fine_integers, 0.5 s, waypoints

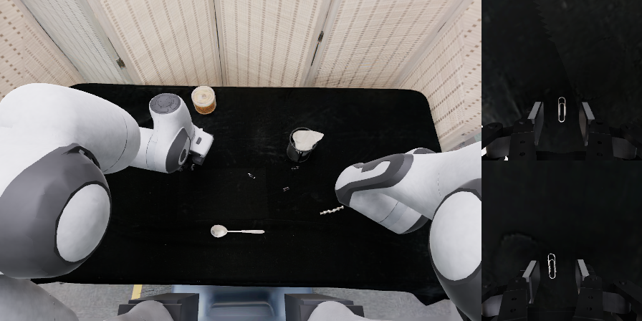R 342 -389 34, 0 -1 -100, -99 -14 0, 34. L 490 163 33, 0 0 -100, -93 36 0, 34. Camera 128 -13 849, 41 1 -91, 0 -100 -1
34223,-38886,3373,23620,-20567,154,3377,48969,16317,3270,17736,-25894,52,3379

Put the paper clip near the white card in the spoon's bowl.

34317,-38846,3098,23876,-20470,46,3418,48927,16324,3247,17735,-25916,28,3369
